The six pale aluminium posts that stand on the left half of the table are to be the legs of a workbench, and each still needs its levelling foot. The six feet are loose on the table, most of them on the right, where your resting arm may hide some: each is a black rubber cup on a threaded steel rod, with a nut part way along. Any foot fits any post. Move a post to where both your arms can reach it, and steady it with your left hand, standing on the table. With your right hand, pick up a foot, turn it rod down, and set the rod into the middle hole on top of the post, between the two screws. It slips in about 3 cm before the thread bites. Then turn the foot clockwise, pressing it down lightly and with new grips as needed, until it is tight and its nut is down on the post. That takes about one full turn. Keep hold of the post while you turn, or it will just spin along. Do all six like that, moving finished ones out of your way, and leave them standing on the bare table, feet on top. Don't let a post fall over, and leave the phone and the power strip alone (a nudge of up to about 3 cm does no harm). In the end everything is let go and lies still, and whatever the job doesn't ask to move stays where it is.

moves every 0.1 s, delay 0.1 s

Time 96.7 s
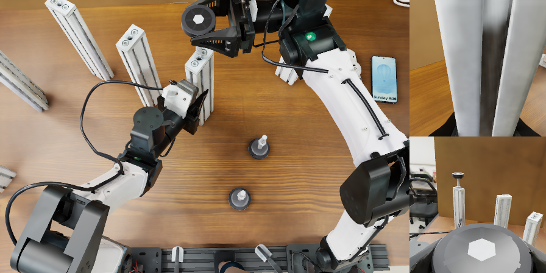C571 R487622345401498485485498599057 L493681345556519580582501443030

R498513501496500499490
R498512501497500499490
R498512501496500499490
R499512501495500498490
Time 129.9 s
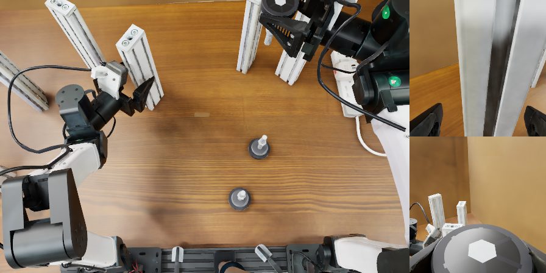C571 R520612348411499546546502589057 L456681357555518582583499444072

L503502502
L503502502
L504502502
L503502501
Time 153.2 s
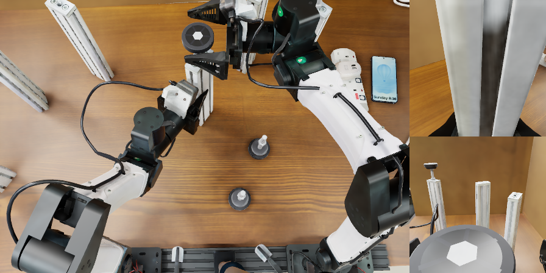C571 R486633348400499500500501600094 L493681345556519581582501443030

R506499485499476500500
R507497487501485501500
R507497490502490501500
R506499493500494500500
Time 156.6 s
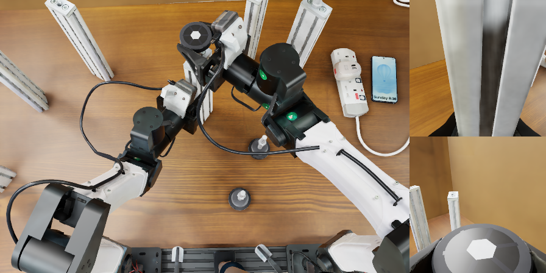C571 R488633349429500571571501571057 L492681345555519581583499444030

R518505504499532499490 L502500499
R518505502500531499490 L502500498
R518505501500530499490 L502500498
R518505501499529499490 L502500499
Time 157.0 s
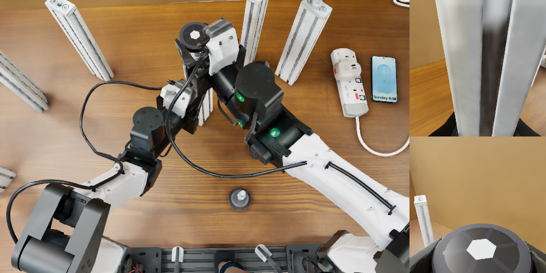C571 R489633349448500585585501552057 L492681345555519581583499444030

R517505501499529499490
R515504501499528499490
R514504501499528499490
R514504500499528499490
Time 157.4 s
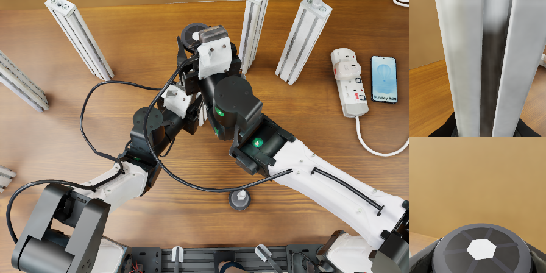C571 R491633349469499595595501531057 L493681345556519580582500443030

R500500500500500500490
R500500500500500500490
R498501498
R501501497
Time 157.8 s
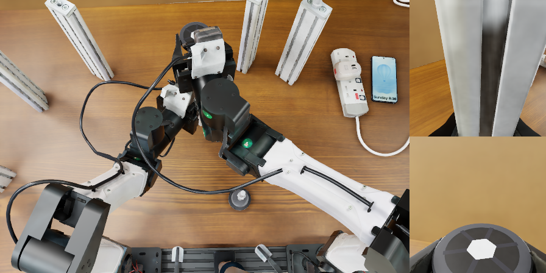C571 R490633350477499597597501523057 L492681345556519581582500443030

R501501498
R501501498500500500538
R501501498500500500538
R501501497500500500522
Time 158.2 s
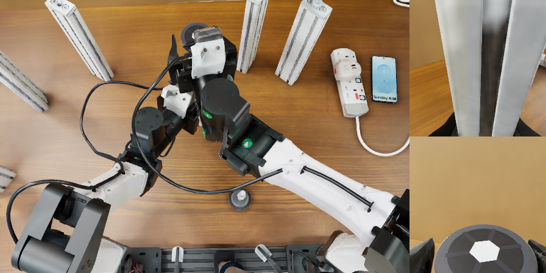C571 R490633350477499597597501523093 L493681345556519580582501443030

R501501498
R501501498
R501501498
R505499486
R508496474
R514493455497501502487
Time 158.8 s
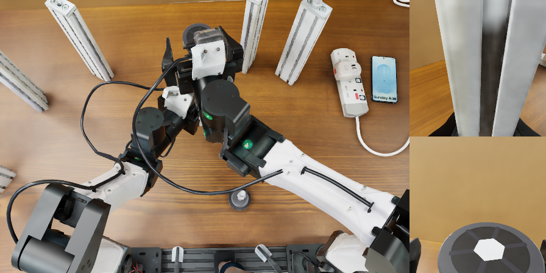C571 R491635347476500597597500524094 L493681345556519580582501443030

R521489443495503504487
R529499454487508511493
R533512472480512516500
R533522488475516521500
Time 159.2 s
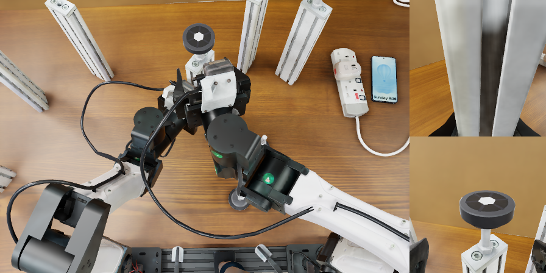C571 R498638331478516596598502521081 L493681345556519580582501443030

R527518494474517526500
R525508497476518531500
R522508499476518533500
R520514499475516532500
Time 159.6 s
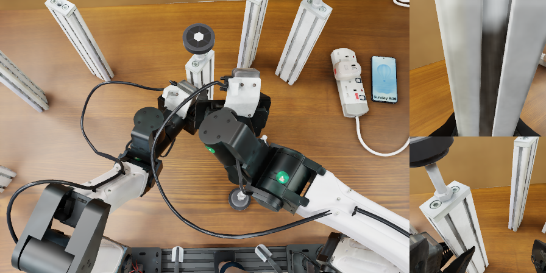C571 R508649328491544590598520500081 L493681345556519580582501443030

R516519498474515530500
R514522497472514528500 L500488500
R512523497471513527500 L500476500
R511524496471513526500 L500457500
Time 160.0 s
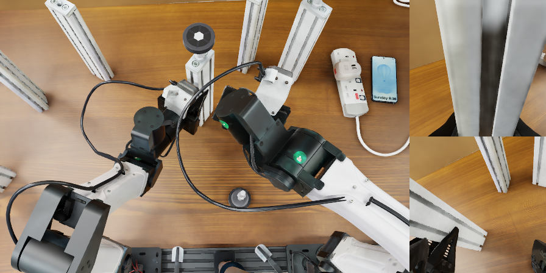C571 R516657327493564576590536478081 L493681345556521580582501443030

R510525495471512526500 L500441502503500498490
R510525494470511525500 L497434509507498496490
R510525493470510524500 L494425518512495495490
R509525493470509524500 L483425534515489494490
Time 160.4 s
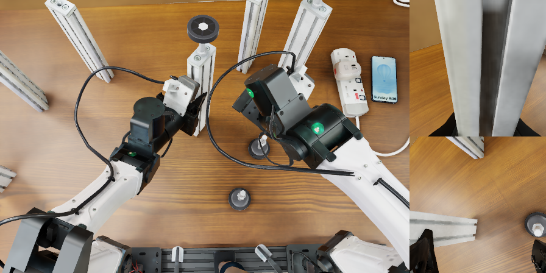C571 R525669325487585550573543447081 L492681343554536576582497443030

R508524492470509524500 L473424547518484494490
R508524492469509523500 L462422562520479494490
R508524492470508523500 L455421571521476495490
R508522494471508523500 L456423569521477495490
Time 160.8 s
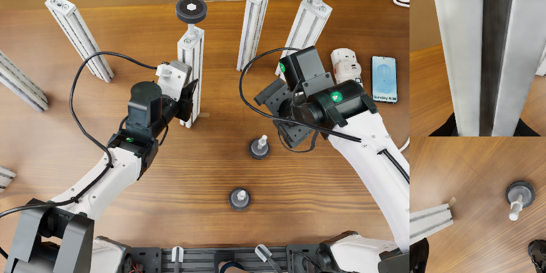C571 R533680323474594522556533424081 L483680356540539583591498458030

R508521494472508523500 L458426565521478496490
R508521495472508523500 L467436551521483496490
R509520497473508523500 L475443540522488496490
R510519498474508523500 L484442528520492496490
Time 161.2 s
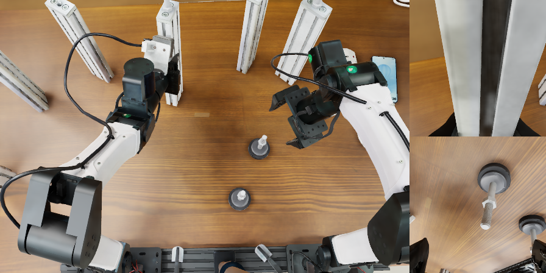C571 R538689320459591498540515410081 L474681368526537589596500473030

R511518500476508523500 L489442521518495497490
R505508503486504517500 L491442517517496497490
R498499506496501512500 L492442517517496498490
R495492507503499507500 L492442517517496498490
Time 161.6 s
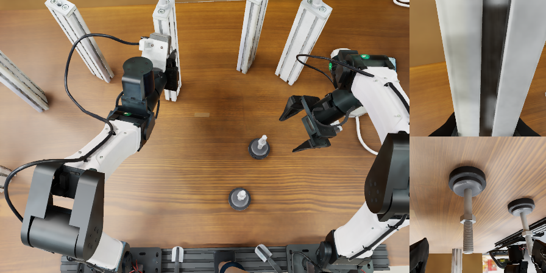C571 R543697319442579479528495404081 L473681370524535591597500475030

R495491505503498505500 L491442517517496497490
R496493504502498503500 L493443515516497497490
R497494504502499503500 L496448512514498498490
R498496503 L501460507511500498490
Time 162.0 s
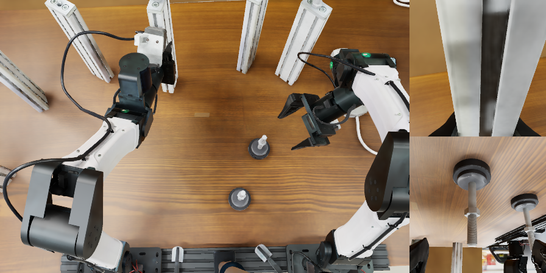C571 R542695320440577480529498404081 L470673375520527594598500479030

L502474501507501499490
L502484498504501499490
L502488497
L502488497
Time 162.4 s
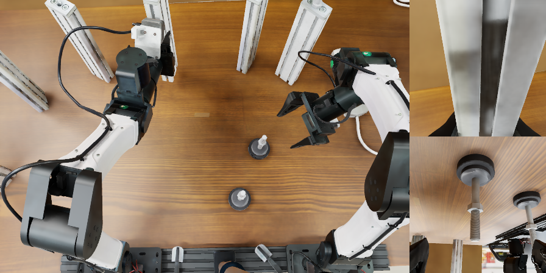C571 R542694320439577481530500404081 L470669376520523595598501479030

L502491498
L502496499
L502501499
L502502500
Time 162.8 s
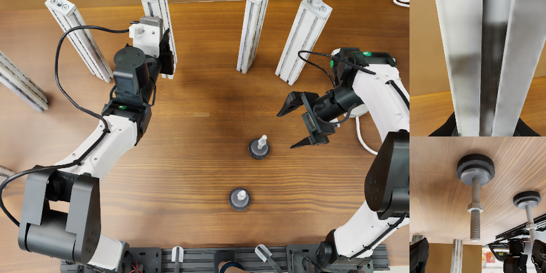C571 R542694320439576480530499404081 L470666375520521596598501479030

L501502500
R491506499500500499479 L501511500
R481512497499499499479 L501520500
R473519494499500499483 L501533499
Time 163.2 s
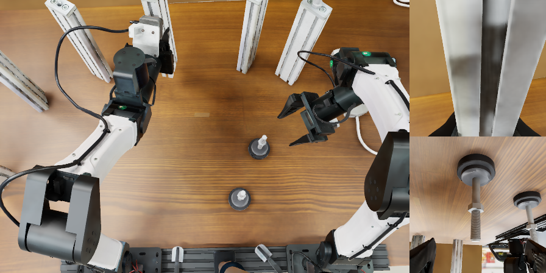C571 R541695321439577481530501405065 L470664376520517596598500479030

R470524487496501499492 L501554498493501502490
R474525484494502499500 L501569497489501503490
R478524484494503499500 L501576496486501503490
R480524484494503500500 L501567495487501503490
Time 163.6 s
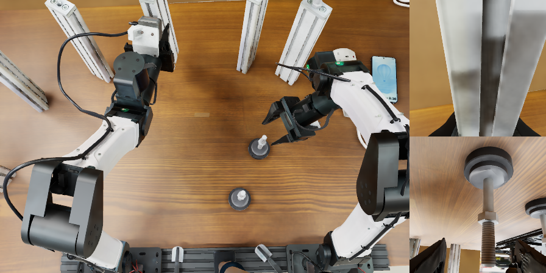C571 R531702320440578482532503405054 L471667376520512597598500480030

R481525484494503500500 L501554495490501502490
R487518486494503500500 L500546495492501502490
R494512487494502499500 L500546495492501502490
R498507489495502499500 L500547495490501502490
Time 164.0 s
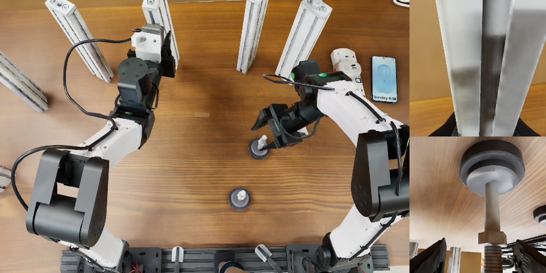C571 R526707319439577481531502405054 L471670377520511597598500480030

R499506491496501499500 L500548494489501503490
R499506491496501499500 L500545494489501503490
R499506491497501499500 L500544494490501502490
R499505493 L500543494490501502490
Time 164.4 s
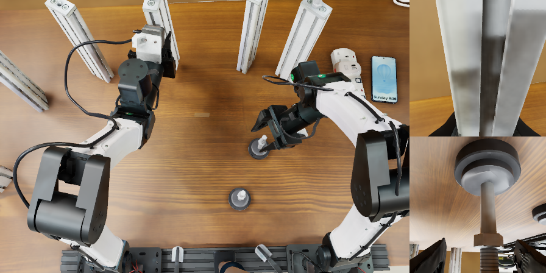C571 R526708317440577480530499405053 L471671377520512597598501480030

R500503496 L500544494490501502490
L500538494491501502490
L500523496494501501490
L500505499
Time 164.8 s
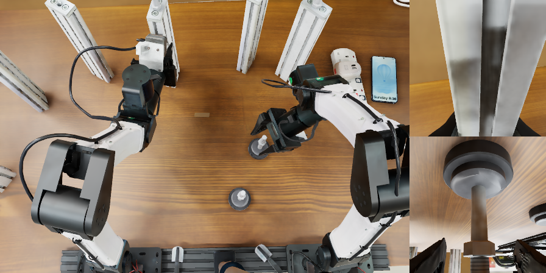C571 R526709316440577479530498405053 L471681375520520596598501479030

L500504499
L500503499
R500499500500500500460 L500505499
R500499500500500500460 L500507499
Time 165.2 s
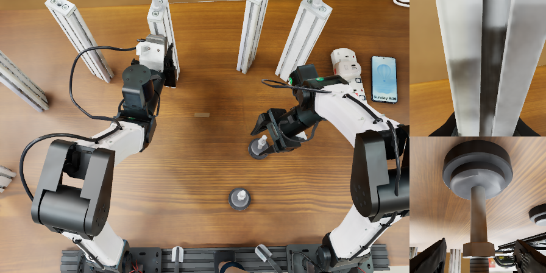C571 R526709316440577479530498405042 L471681375521520596598501479030

R500499500500500500469 L500507499
R500499500500500500481 L500507499
R500499500500500500481 L500507499499500500536
R500499500501500500481 L500507499499500500536
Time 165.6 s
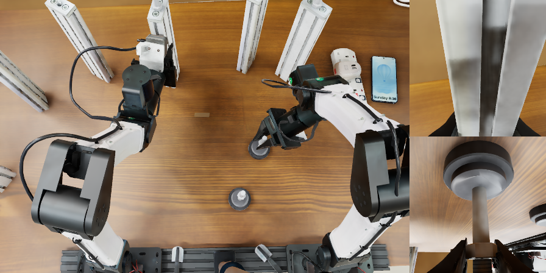C571 R526709316440577479530498405020 L471680375521518596598501479036

L499511499497500501523
L498514498496499501500
L498513499496499501500
L498513499496499501500
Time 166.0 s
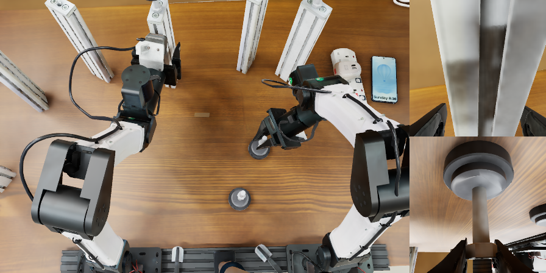C571 R526709316440577479530498405020 L471679375522517596598501478065

R501489500501500499490 L497510491496499501528
R502479501501500498490 L495506483498499501528
R510476505505500487490 L484502468499498501514
R516476514512499478490 L474489457502497500500
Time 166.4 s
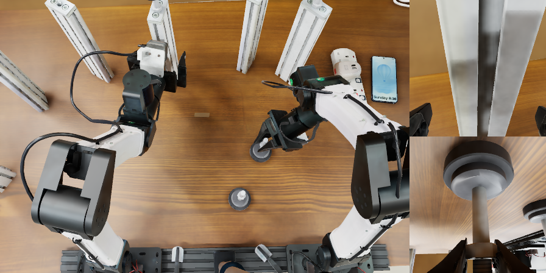C571 R527707314442578477530494405020 L470686371521523595598501478092

R522481521516499471490 L452479461505492499500
R528488520516500467490 L438479469506489499500
R532495519515501464490 L428485475504487500500
R534497519515502463490 L428489477503487500500
